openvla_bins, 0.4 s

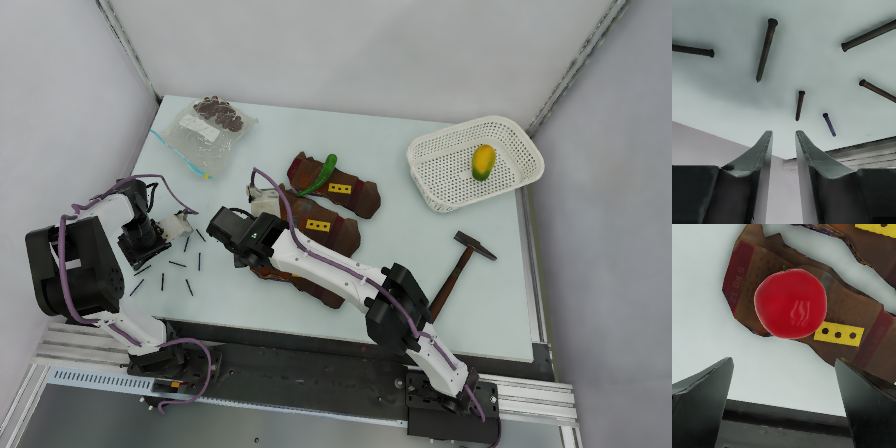R -147 68 888, -5 -7 100, 100 -6 4, 85. L -494 94 975, -20 49 85, 61 74 -28, 19. Camera 955, 2 -46 -89

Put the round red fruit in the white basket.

123 127 168 131 121 128 255 128 128 128 128 128 128 55
